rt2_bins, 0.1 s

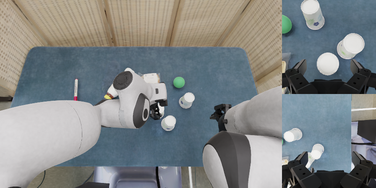R 334 -252 319, 3 1 -100, -100 1 -3, 85. L 473 -87 126, 6 -43 -90, -99 -11 -1, 85. Camera 236 -17 862, 37 3 -93, 7 -100 0

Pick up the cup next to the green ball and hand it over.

0 133 128 124 128 128 130 0 126 131 131 114 126 129 0
